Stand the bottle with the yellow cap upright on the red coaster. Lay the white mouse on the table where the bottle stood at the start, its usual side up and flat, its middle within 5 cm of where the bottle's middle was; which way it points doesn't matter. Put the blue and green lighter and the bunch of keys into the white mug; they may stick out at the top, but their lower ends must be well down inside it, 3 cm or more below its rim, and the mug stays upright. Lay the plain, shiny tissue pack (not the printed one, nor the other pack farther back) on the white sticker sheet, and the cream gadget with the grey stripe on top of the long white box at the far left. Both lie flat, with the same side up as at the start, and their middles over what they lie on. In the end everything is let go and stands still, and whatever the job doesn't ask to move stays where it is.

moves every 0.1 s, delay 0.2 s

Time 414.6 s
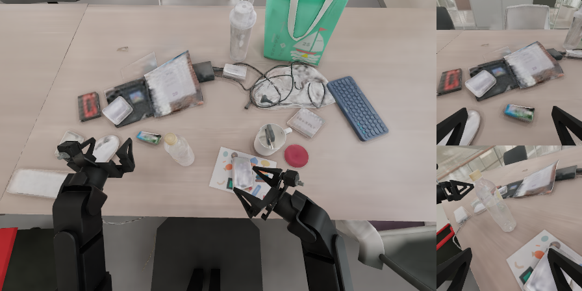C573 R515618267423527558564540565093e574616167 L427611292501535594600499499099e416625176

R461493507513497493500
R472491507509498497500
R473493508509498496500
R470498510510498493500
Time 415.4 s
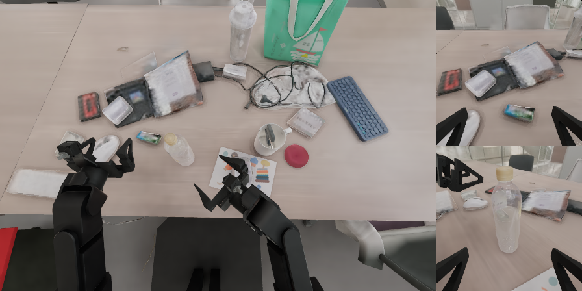C573 R491616272426526562565503576099e559623176 L427611292501535594600499499099e416625176

R488504509500500500500
R489504507
R491504505500500500500
R491503504
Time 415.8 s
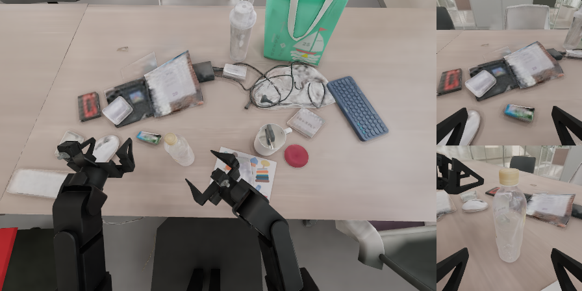C573 R486617276426525562564501577099e556624180 L427611292501535594600499499099e416625176

R491503505500500499500
R491502505
R491501505
R494502503
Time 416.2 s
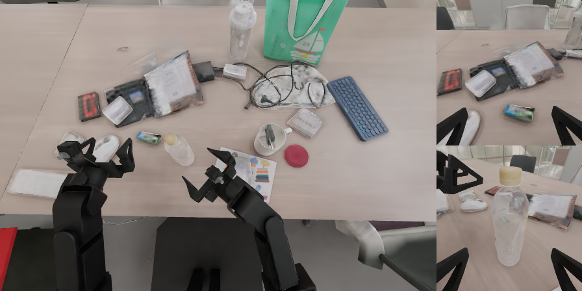C573 R483618278426526562564500577099e554624182 L427611292501535594600499499099e416625176

R496502501
R498502500
R498502500
R498502500
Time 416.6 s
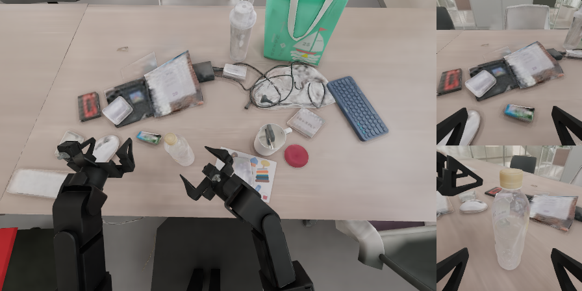C573 R482618279426526562564500577099e553624183 L427611292501535594600499499099e416625176

R498502500
R498502500
hold
hold
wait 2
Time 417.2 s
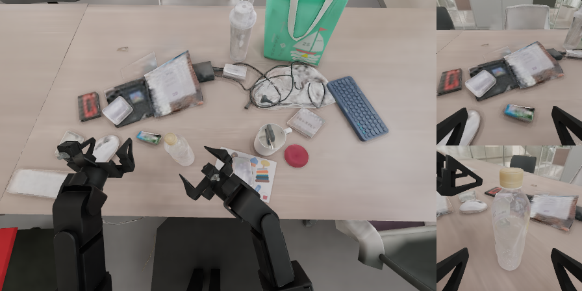C573 R482618279426526562564500577099e552624184 L427611292501535594600499499099e416625176

R491502508
R482505515
R476504520
R477503521
R480506519500501500500
R481506517
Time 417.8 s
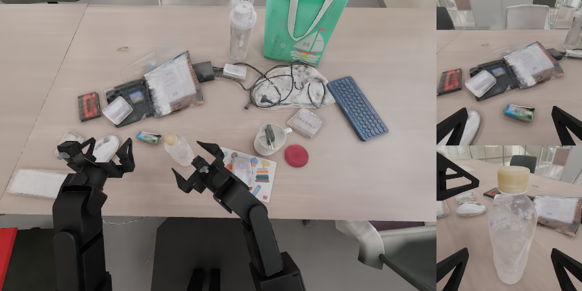C573 R475620284426526562564500577099e547625189 L427611292501535594600499499099e416625176

R485505512
R490502510
R497501506500500500492e504498509
R499500503500500500492e505498506
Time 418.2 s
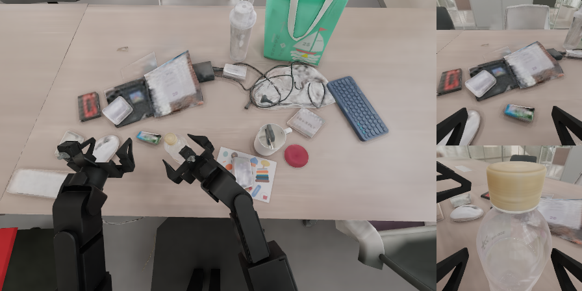C573 R468622290426526563565500576099e542625195 L427611292501535594600499499099e416625176

R501499500500499499485
R505499502500500500485
R505498502501500500485
R505499502500500500485
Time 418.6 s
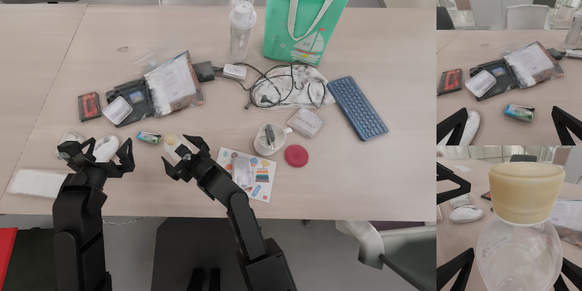C573 R466622291426526563565500576081e542624196 L427611292501535594600499499099e416625176

R505500502500500499485
R504500501500500500485
R503500500500500500485
R503501501500500499485
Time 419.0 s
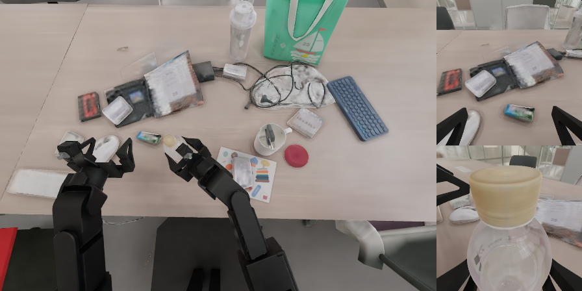C573 R466622291426525563565501576062e542624197 L427611292501535594600499499099e416625176

R502501501501500499492
R502500501500500500492
R501491500500500500492
R500480500
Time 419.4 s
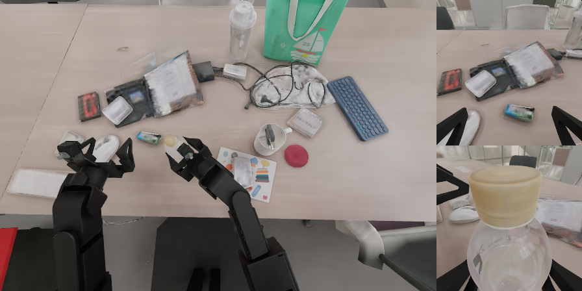C573 R467622291426525563565500576061e543624197 L427611292501535594600499499099e416625176

R499472499
R498463501503500502490
R497465502505501504490e500498508
R497471504506501505490e501498507
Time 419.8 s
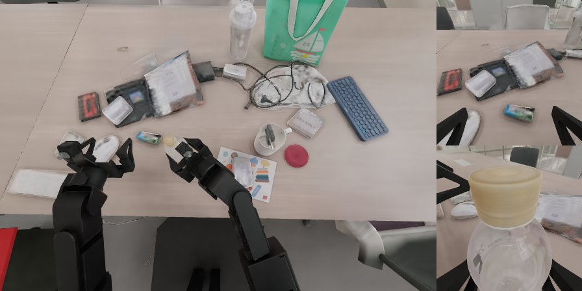C573 R468621290427532561564501577061e543624198 L427611292501535594600499499099e416625176

R494481499504498502490
R495486499503499502490
R495485499503499503490
R495485499503499503490
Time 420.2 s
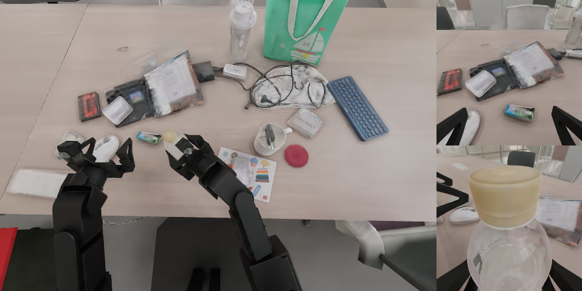C573 R468616291428530563566501575061e544624199 L427611292501535594600499499099e416625176

R495488500502499502490
R496491500
R498495500
R498497499
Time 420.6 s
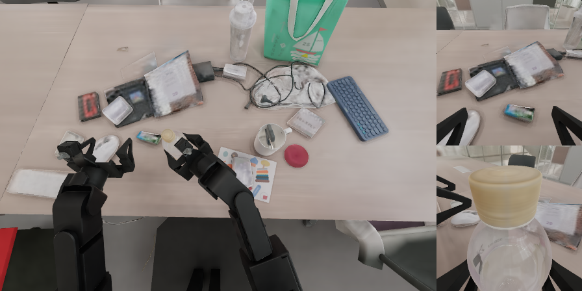C573 R468614291427527563565500576061e544623199 L427611292501535594600499499099e416625176

hold
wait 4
R512487496500503500490
R525475492500507501490
R536479490502510502490
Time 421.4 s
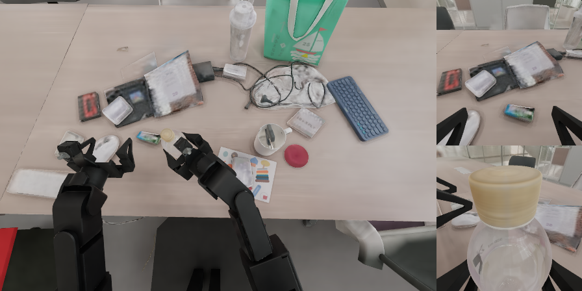C573 R468613291427528563565500576061e544624199 L427611292501535594600499499099e416625176

R542495489502510500490
R544508488500510498490e523501470
R533512493499507497490
R532508493499507497490
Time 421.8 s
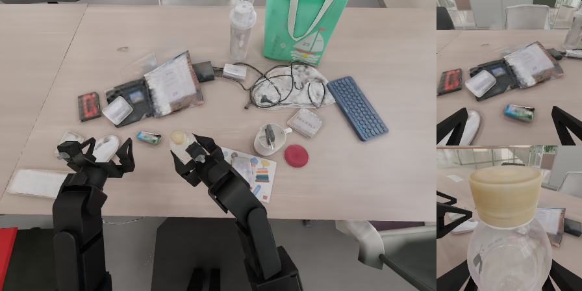C573 R478605287433524570573501569061e545625192 L427611292501535594600499499099e416625176

R537503493500509499490
R544504489500510499490
R533510492499507497490
R532507493499507498490
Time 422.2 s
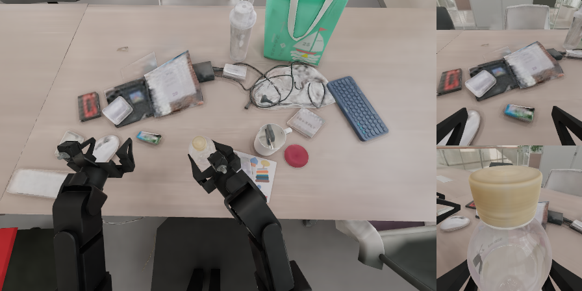C573 R489605284440524577579501561061e550625184 L427611292501535594600499499099e416625176

R536502492500509499490
R546504489500511498490
R532508491499506497490
R531507493499506497490
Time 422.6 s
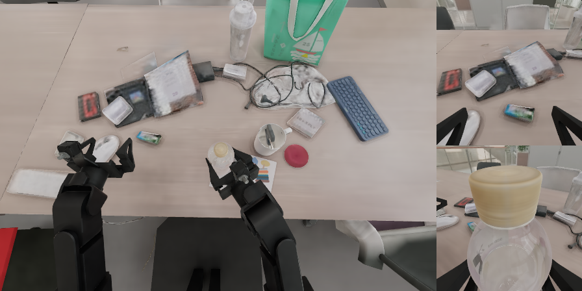C573 R501606281449524582585502553061e554624176 L427611292501535594600499499099e416625176

R537503494500509498490
R546505491500511498490
R532508492498507498490
R531507495498506498490
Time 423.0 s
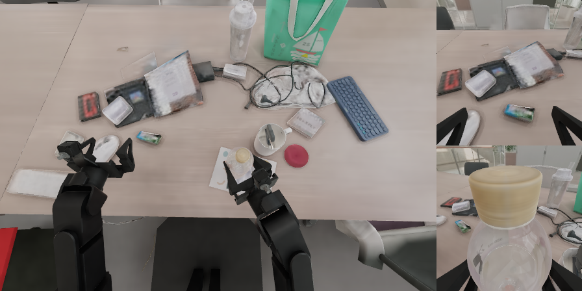C573 R512606278457524587590501544061e557623168 L427611292501535594600499499099e416625176

R537502497500508498490
R549505496500511497490
R534507495499507497490
R531506497498507497490
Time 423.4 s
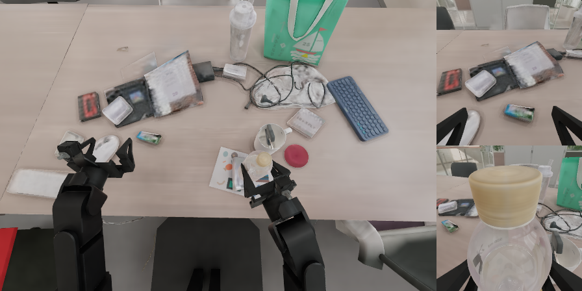C573 R524607277466524591594502535061e559622163 L427611292501535594600499499099e416625176

R537504499499508498490
R547504499499511498490
R534506498499507496490
R532507498499507497490
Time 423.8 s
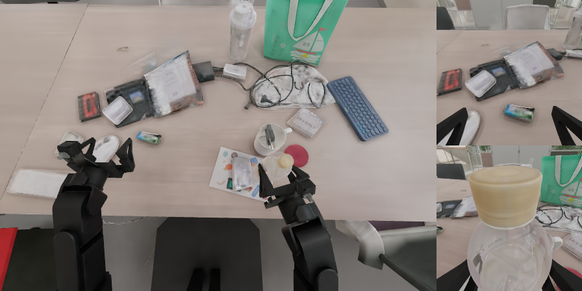C573 R535607277475524594597503525061e561620159 L427611292501535594600499499099e416625176

R539508500498508498490
R549509502498511498490
R536510501497508496490
R532510505497507497490
